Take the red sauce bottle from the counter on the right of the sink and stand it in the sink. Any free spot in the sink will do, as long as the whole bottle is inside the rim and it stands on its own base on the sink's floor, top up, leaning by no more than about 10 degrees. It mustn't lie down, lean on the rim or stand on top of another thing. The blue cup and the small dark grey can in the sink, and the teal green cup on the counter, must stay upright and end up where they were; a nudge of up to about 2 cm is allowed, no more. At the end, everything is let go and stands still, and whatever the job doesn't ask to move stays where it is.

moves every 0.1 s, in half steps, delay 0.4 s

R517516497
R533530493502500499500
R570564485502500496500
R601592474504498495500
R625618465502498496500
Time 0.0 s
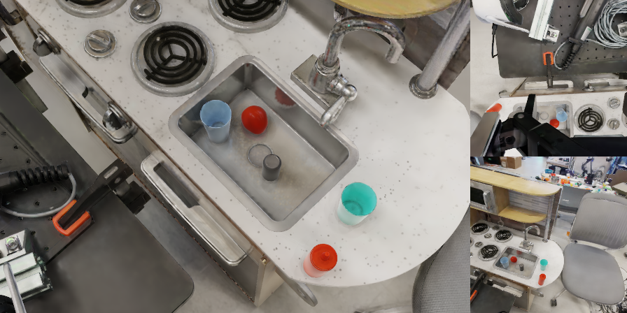C569 R449585304488599490434500575087e356493251

R640632458502498496500
R647638459500496496500
R654636459500496496500
R656632463500496496500
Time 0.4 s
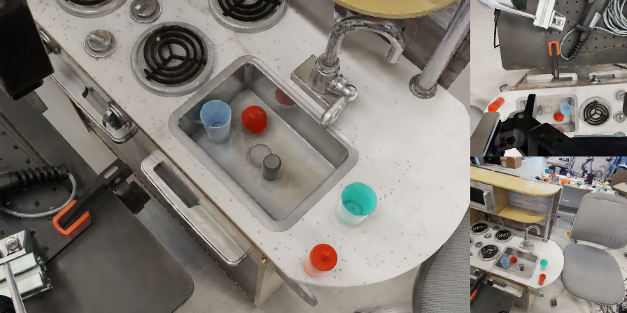C569 R458592304491599493435499576087e363491255

R658630466501498495500
R659630471504498495500
R660632472504498495500
R659636471504498495500
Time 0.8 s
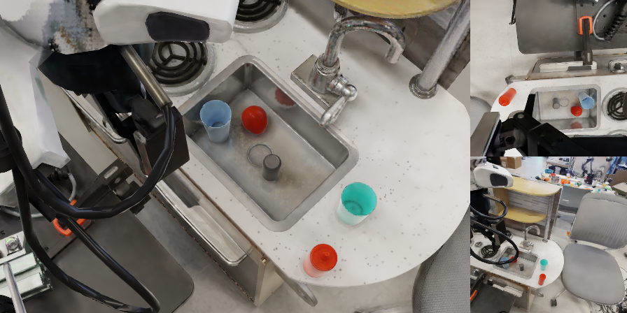C569 R478613298494600495434500575087e383489266

R657638472506498494500
R644646477506498494500
R632650481507498496500
R599636491505498497500
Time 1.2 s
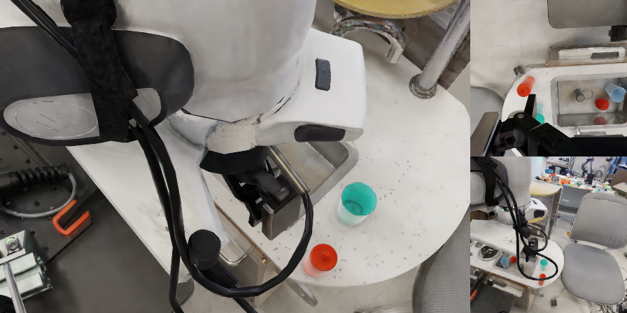C569 R499632292497600497434501575087e408496279

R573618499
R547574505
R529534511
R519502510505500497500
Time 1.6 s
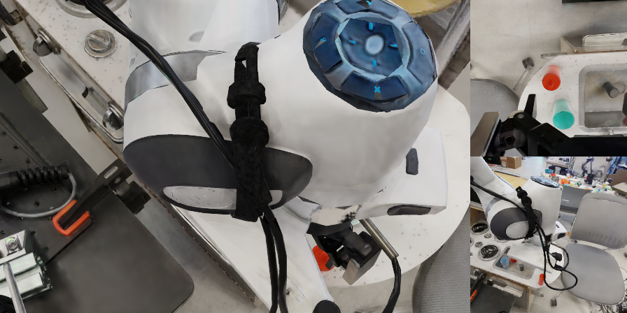C569 R518654287499600498434501575087e430510286

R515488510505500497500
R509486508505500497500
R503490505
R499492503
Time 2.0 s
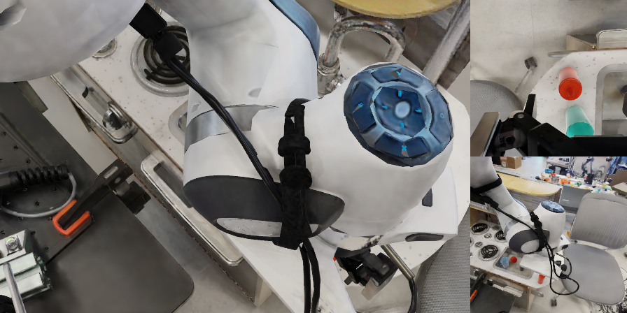C569 R524667287499600497433501574087e440521288

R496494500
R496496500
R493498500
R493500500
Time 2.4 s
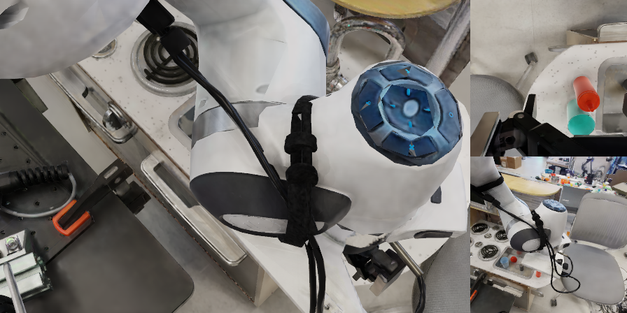C569 R526666288500600499433501574087e440522288

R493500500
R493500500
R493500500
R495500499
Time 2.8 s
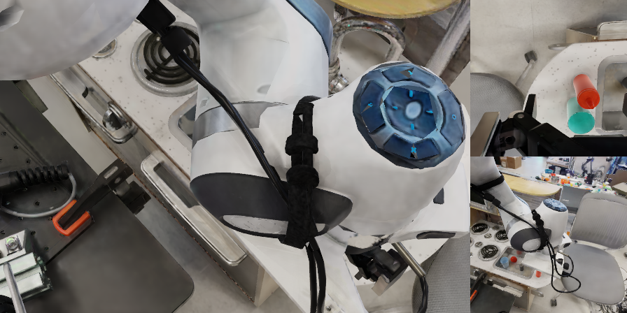C569 R526666288501600499433501574087e440521287

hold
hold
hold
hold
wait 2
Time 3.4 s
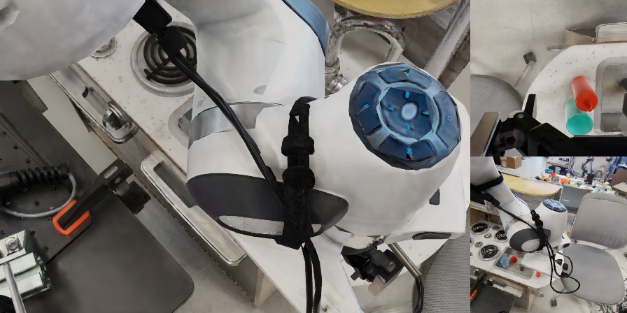C569 R525666288500600500433500574087e440521287

R508504521
R513508543
R521536569
R531562586
R533600569
R531634542497506499500
R530630515497506499500
R528612500497506499500
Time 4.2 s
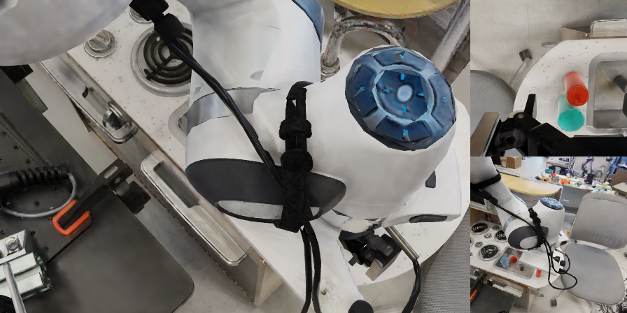C569 R525666293500600501432499573087e440522289

R528572500497506499500
R527538503
R526518506
R523510508
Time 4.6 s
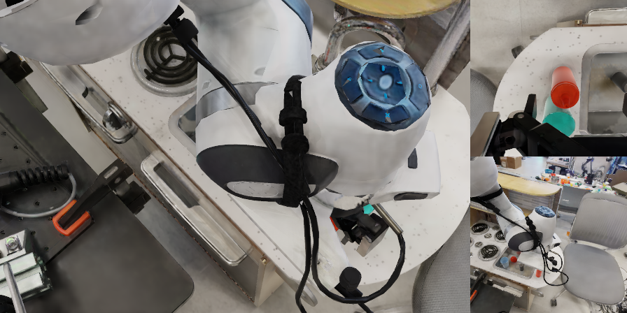C569 R525682300499600500432499573087e445531292

R517512506500506500460
R514514504500506500460
R511516503500504500460
R508516502500502500460
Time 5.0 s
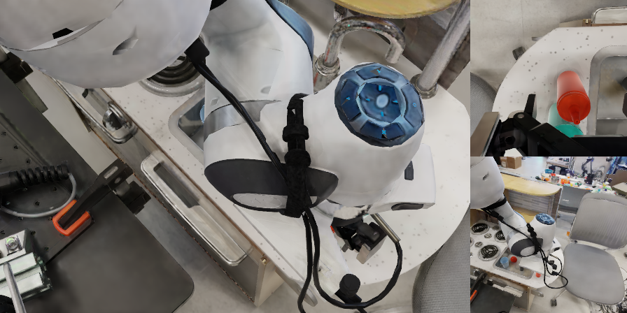C569 R526685299500600500432500573087e447536293

R505512501498502501460
R503506501498500501460
R500504500498500501467
R496504498498500501468
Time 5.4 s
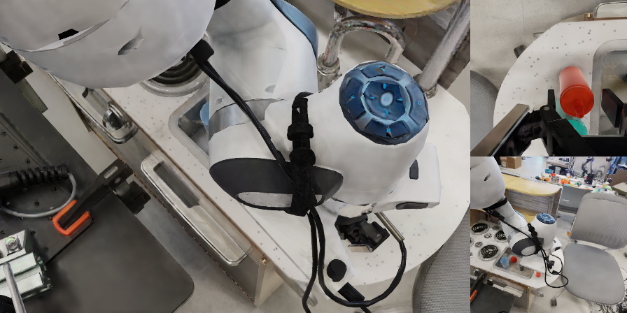C569 R528686300501600500433500574045e448537293

R496504498498500501468
R496502498
R496502498
R496502498
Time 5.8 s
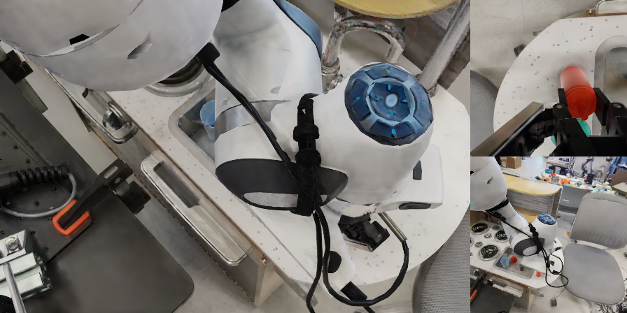C569 R529686300500600500434500575032e448538293

R496502498
R496502498
R496502498
R496502498
R496502498
R496502498
R496502498
R496502498
R496502498
R496502498
R496502498
R496502498
R496502498
R496502498
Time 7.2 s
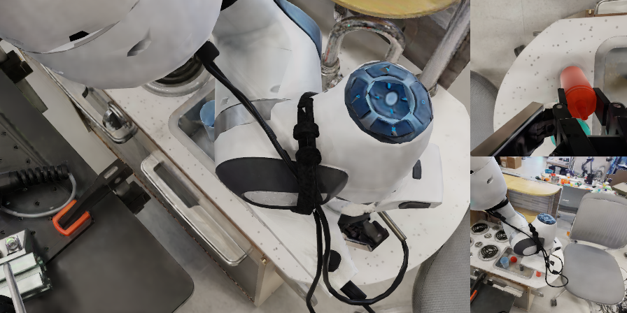C569 R529686300500600500434500575032e448538294

R496486498
R495468496
R491434512500490500490
R488402530500480500490
R487398581503468498490
R482402624503458498490
R478428649505452497490
R476454655505450497490
R485480622505460497490
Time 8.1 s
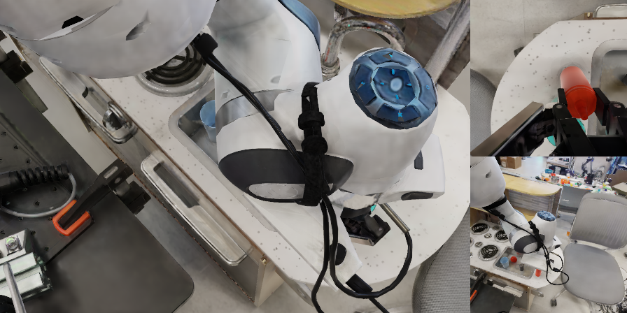C569 R528683302499600498430501571032e447537295

R497496590505474497490
R512496549505484497490
R521492525505490497490
R525484511505492497490
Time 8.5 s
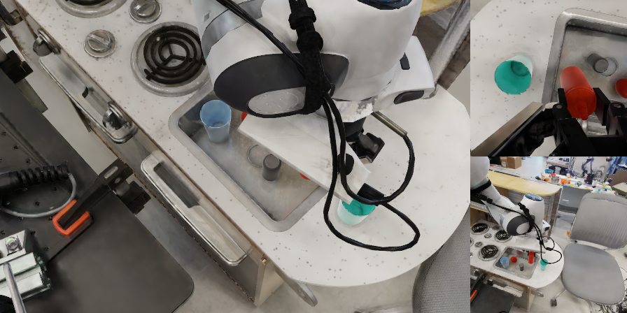C569 R524677323499600497417501555032e443533301

R524478509507494496490
R524474509507494496490
R521472509507494496490
R518474508506496499490
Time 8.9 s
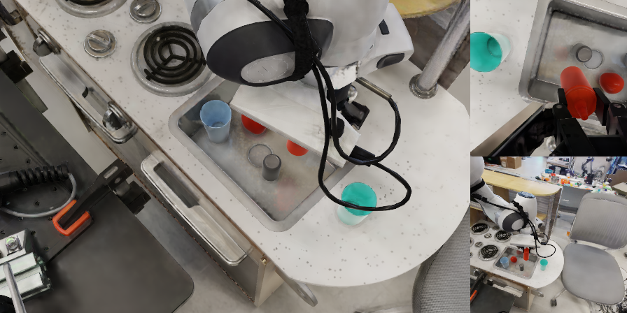C569 R522679331499600497413500550032e442534304

R509480508506498499490
R500486507
R493490504
R490494503
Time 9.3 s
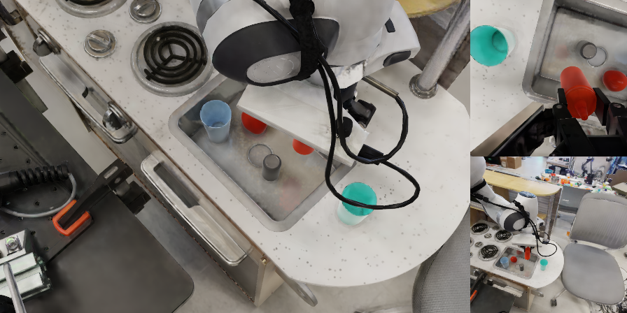C569 R524679331500600498412501548032e442535304

R488498500
R489500497
R491500496
R494500497
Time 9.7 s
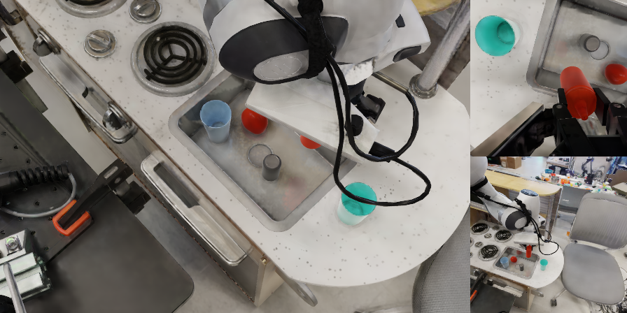C569 R526677332501600500412501547032e443534303

R496498498
hold
hold
hold
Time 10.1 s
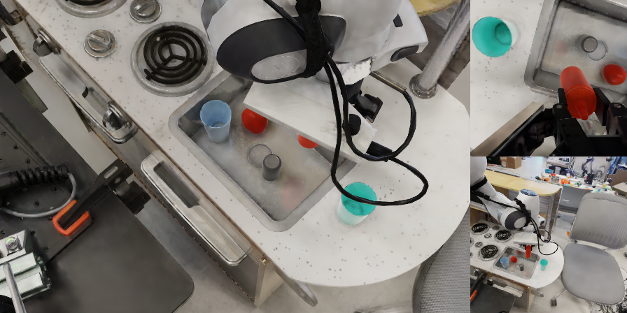C569 R525677332500600500412500547032e442534303

hold
hold
hold
R503522498
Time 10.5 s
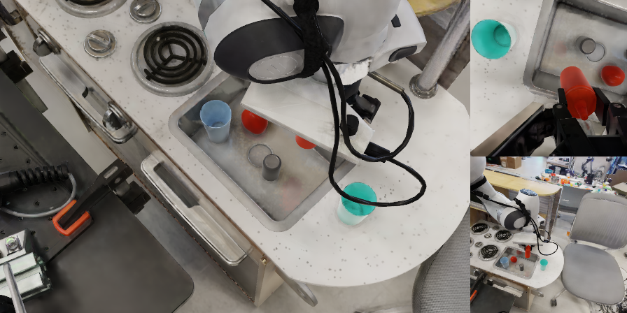C569 R525676332500600500412500547032e442533302

R506540494
R507576492
R509608492
R514628496
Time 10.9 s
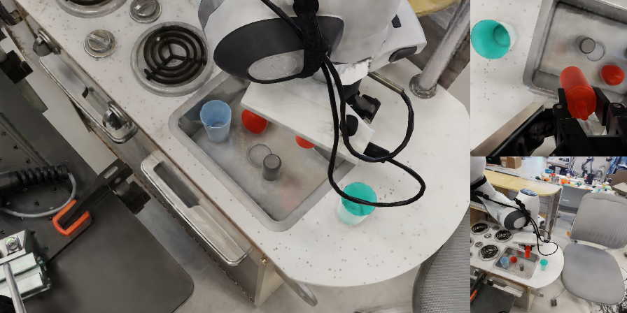C569 R524676332500600500412500548032e442534302

R519636505
R525614511
R527590514
R528566516
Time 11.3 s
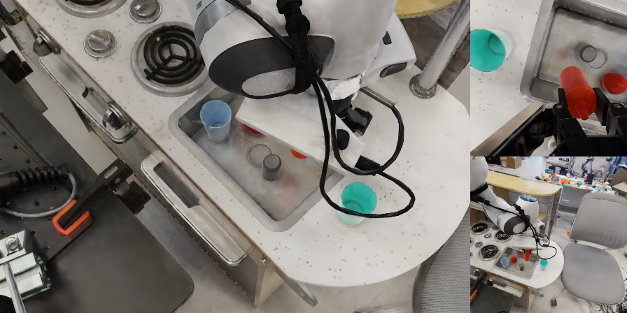C569 R523683329499600499412500548032e444537303

R525550515
R522534515
R521526513
R519520512
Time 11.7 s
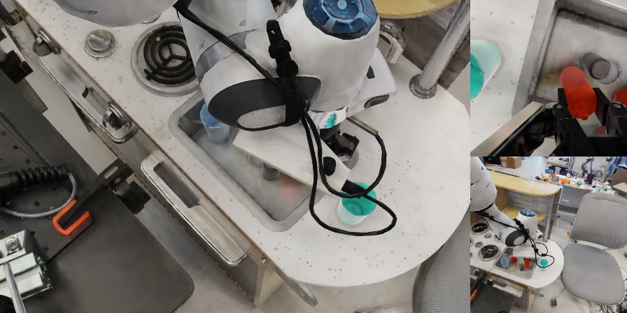C569 R522698328499600499412500547032e448548304

R519518512
R516520512
R513520511
R512520509
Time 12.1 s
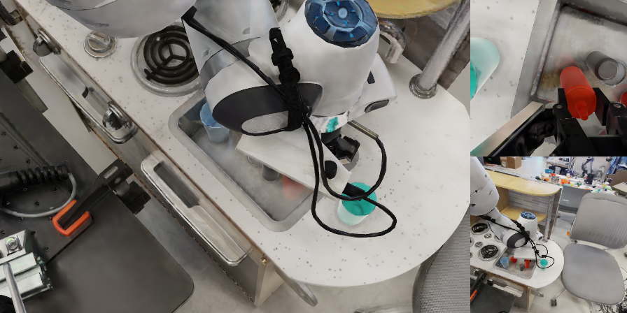C569 R523701329499600499412500547032e449552304

R510516506
R506510503
R503504501
R497504499
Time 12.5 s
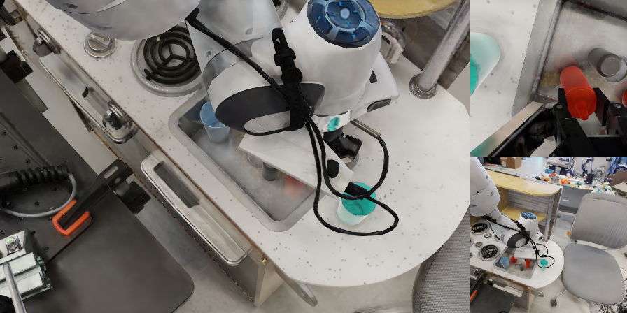C569 R524702330500600500412500548032e449553304

R496504498
R496504498
R497504499
R496504498
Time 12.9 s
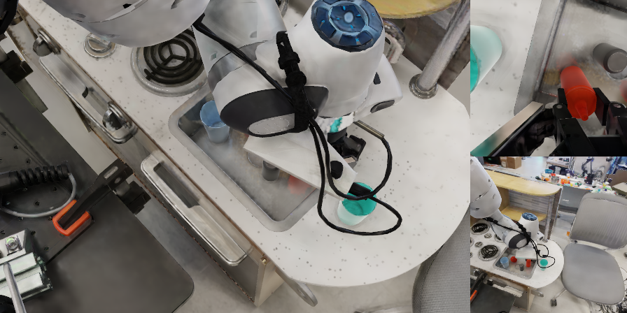C569 R526703330500600500412500548032e450554304

R496504498
R497504499
R496504498
R496504498
R497504499498500501540
R497504499498500501540
R497504499498500501540
R500500500498500501540
R506490503499500498532
R509482504501500497519
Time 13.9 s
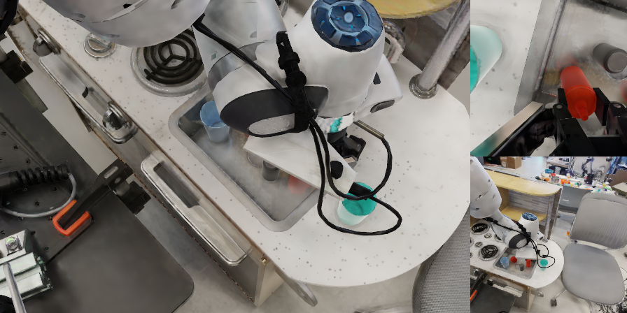C569 R526703330500600500412500547037e450555304

R506482503499500498506
R500484500
R496488498
R494490497
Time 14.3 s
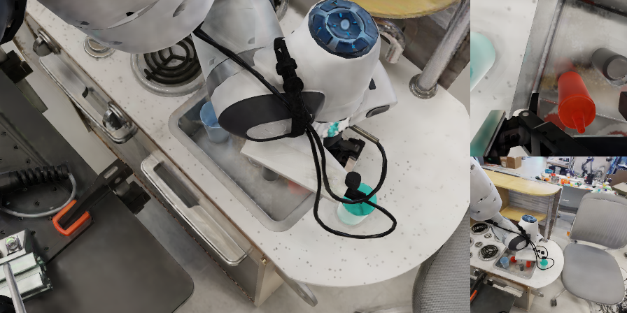C569 R525706330500600500412500547084e450556304

R493492495
R490494494
R489496493
R489498493
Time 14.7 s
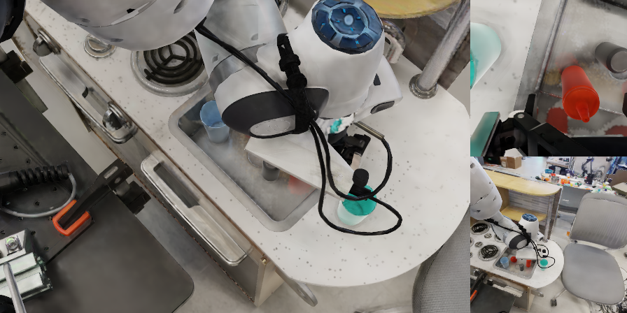C569 R526704331501600500412500547087e450556304

R493480495
R496464498
R499428498
R497400499
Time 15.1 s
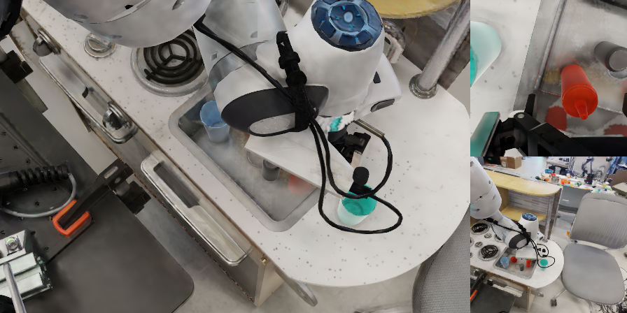C569 R526704331501600500412500547087e449555304

R496372498
R494354497
R491366496
R488384495
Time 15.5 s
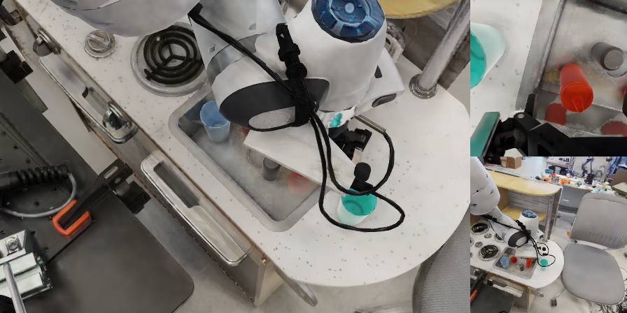C569 R526699331501600500412501547087e448550304

R490432494
R493470495
R497498495
R502510496
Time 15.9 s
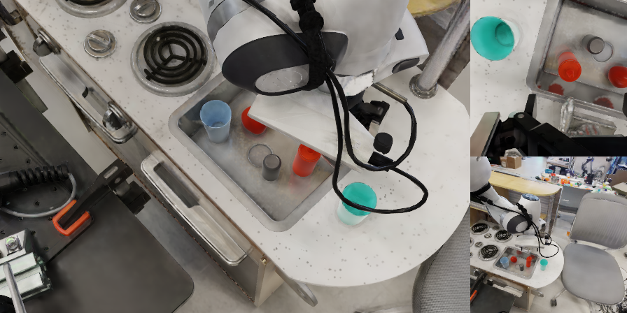C569 R526678331500600500412500547087e444536302

R506510499
R510506501
R513506502
R511506503
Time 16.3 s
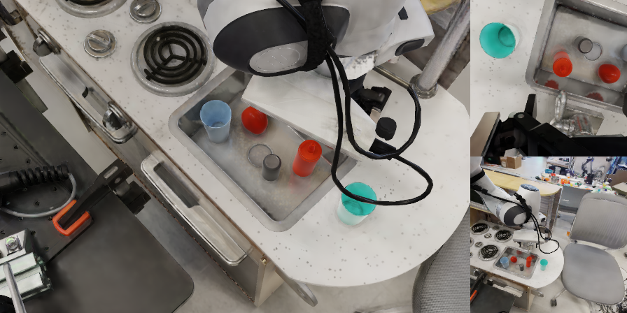C569 R524671330499600500412499547087e441529301

R511506503
R512506505
R512506505
R511506503
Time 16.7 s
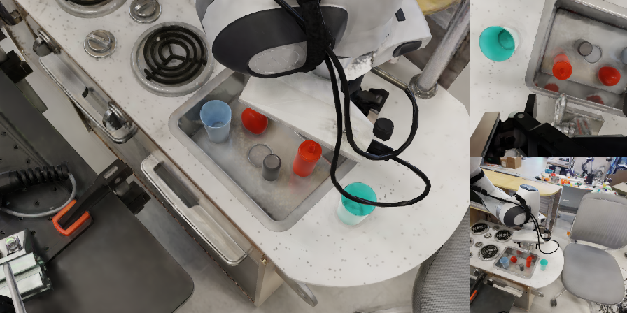C569 R524671330499600499412500547087e441530301

R508504502
R505502501
hold
hold
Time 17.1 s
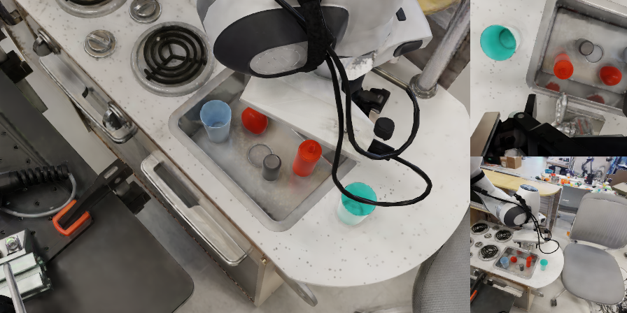C569 R525672330500600499412500547087e441530301

hold
hold
hold
hold
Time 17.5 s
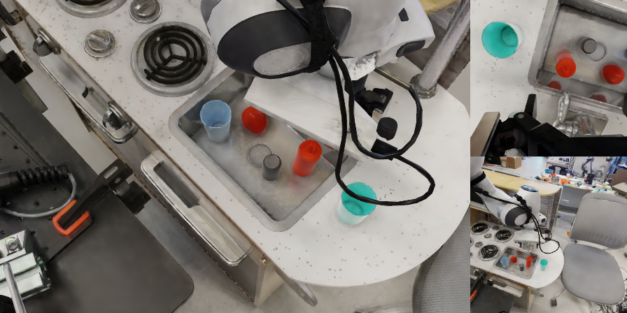C569 R526672330500600499412501547087e441531301

hold
hold
hold
hold
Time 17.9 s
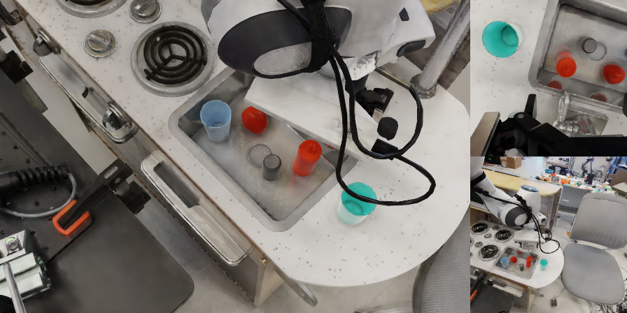C569 R526672330500600499412501547087e441531301

hold
hold
hold
hold
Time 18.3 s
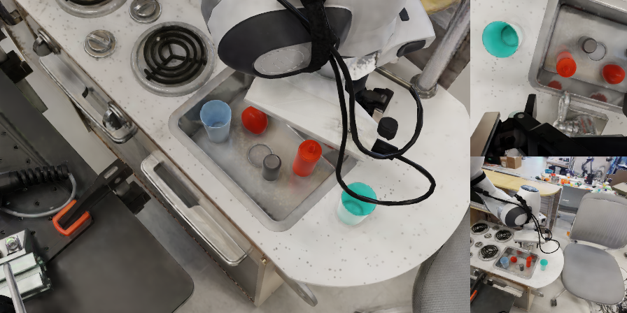C569 R526672330500600499412501547087e441531301

hold
hold
hold
hold
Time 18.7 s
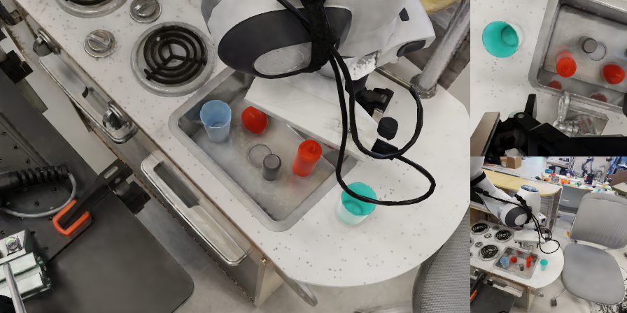C569 R526672330500600499412501547087e441531301

done
